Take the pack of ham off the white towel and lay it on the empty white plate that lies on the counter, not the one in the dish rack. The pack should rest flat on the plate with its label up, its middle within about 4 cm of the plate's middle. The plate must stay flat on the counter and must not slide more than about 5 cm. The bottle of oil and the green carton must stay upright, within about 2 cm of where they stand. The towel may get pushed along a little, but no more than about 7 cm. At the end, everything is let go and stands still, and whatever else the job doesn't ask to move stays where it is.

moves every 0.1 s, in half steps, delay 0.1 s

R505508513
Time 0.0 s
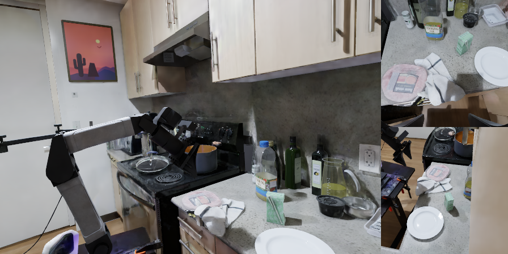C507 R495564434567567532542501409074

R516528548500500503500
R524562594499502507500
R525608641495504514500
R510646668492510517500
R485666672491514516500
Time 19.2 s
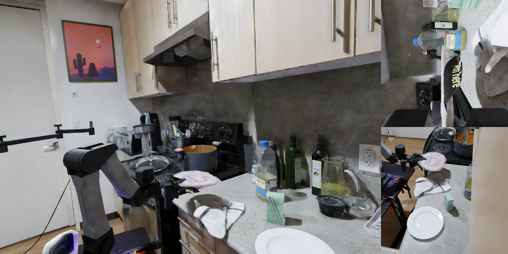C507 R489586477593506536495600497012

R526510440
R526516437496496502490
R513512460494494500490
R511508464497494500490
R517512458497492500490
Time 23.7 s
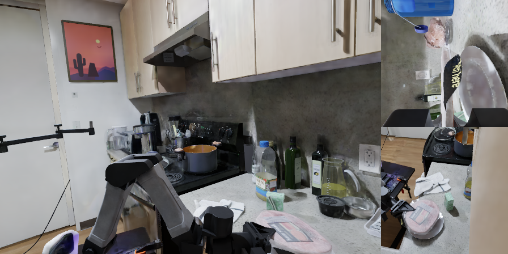C507 R554597394598514515486599500012

R515516514
R515516514
R515516514
R510514512
R504510507
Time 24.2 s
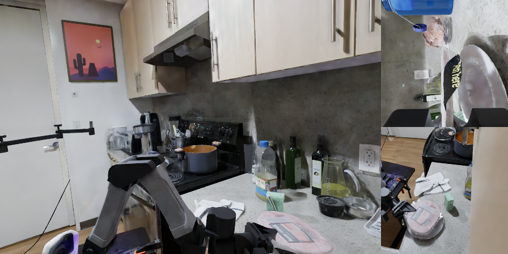C507 R555598395598514516486599500012

R504502501
hold
hold
hold
hold
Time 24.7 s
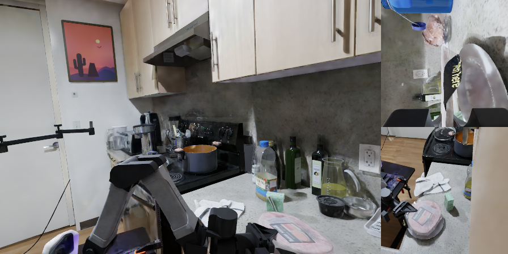C507 R556599396598514516486599499012

hold
R499506499500500503490
R499510499
R499516499499500507506
R499526499497500509500
R500532500498500511514
R503532500498500514500
R503534500495500526508
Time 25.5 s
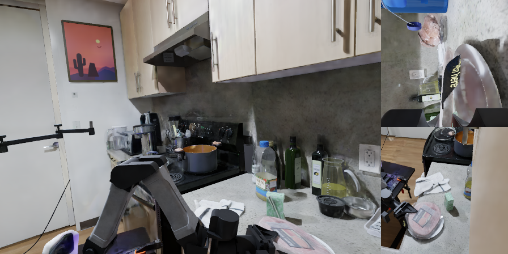C507 R556602396597518516482598498024

R500540503494500536500
R490528502493500531509
R483502501489498520507
R472486498490498510505
R457484496493498504500
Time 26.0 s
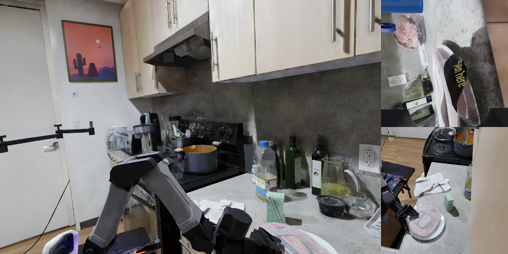C507 R557609396591538516462592497036

R449484493
R435498497496498504500
R423504494499498507508
R418502489499498507508
R412478486499498507514
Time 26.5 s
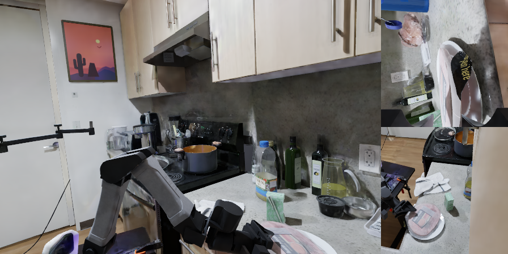C507 R551604396591537515463593495045

R408460488500498506509
R408442490499496504517
R412440492500496506511
R422472496502496510510
R435502499502496513500
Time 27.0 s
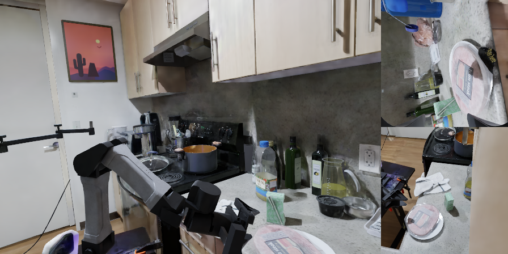C507 R539586392593534514466594494071

R451534503502496515500
R461550504502496515500
R466554504502498515500
R466556504503498517500
R468554503502498515500
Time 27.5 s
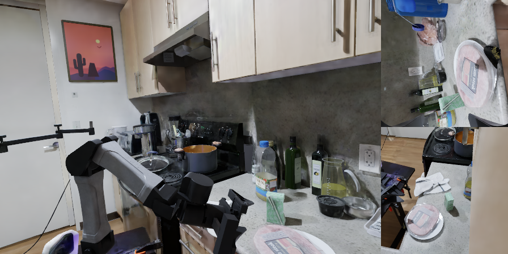C507 R536581392593533515467594494074

R468554503502498515500
R473546502500498514500
R482528502500498508500
R492510500
R496502502
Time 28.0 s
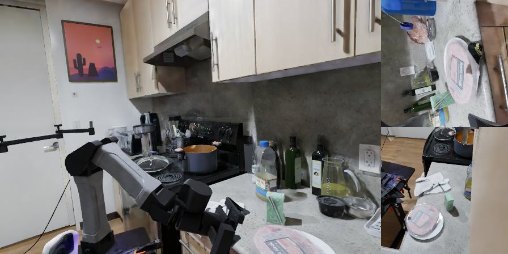C507 R532588392591539516461592494074

hold
hold
hold
hold
hold
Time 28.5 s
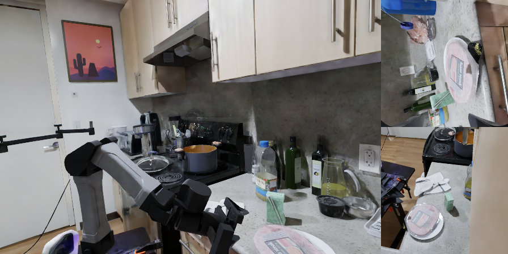C507 R531588392591539516461592494074

hold
hold
hold
hold
hold
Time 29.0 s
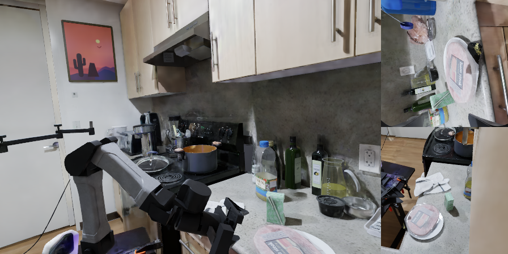C507 R531588392591539516461592494074

hold
hold
hold
hold
hold
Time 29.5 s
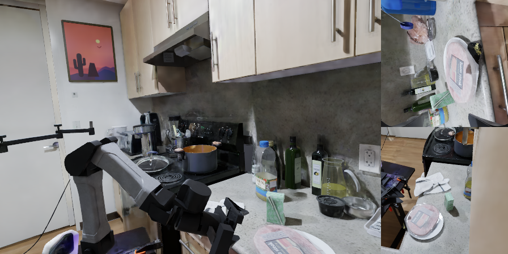C507 R531588392591539516461592494074

done
